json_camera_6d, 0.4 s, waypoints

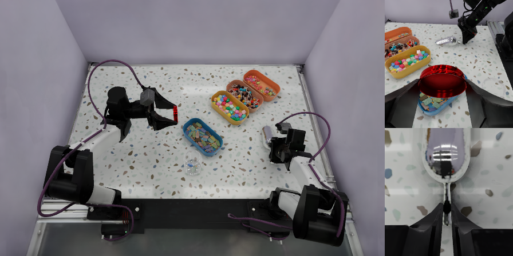R 340 116 1023, -4 -9 99, 100 4 4, 11. L -66 -51 865, 100 -5 5, 7 87 -49, 64. Camera 974, 0 -48 -88
{"right": {"position": [0.340, 0.116, 1.023], "rotation": [0.045, -0.995, -0.092, 0.998, 0.042, 0.040], "gripper": 0.011}, "left": {"position": [-0.066, -0.051, 0.865], "rotation": [0.013, -0.487, -0.873, 0.069, 0.872, -0.485], "gripper": 0.064}}

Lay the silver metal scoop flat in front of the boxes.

{"right": {"position": [0.343, 0.109, 1.033], "rotation": [0.037, -0.989, -0.143, 0.999, 0.032, 0.041], "gripper": 0.000}, "left": {"position": [-0.064, -0.049, 0.861], "rotation": [0.003, -0.476, -0.879, 0.046, 0.878, -0.476], "gripper": 0.023}}
